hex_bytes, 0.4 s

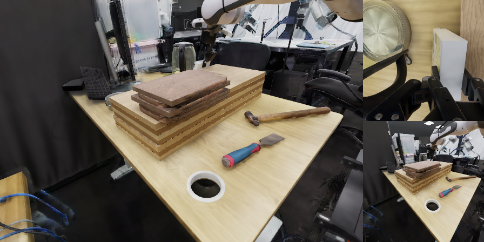R 100 208 958, -19 95 24, 59 31 -74, 32. Camera 357, -2 50 86, 100 4 0

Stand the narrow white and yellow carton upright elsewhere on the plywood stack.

8028087FE80C7FE800A45
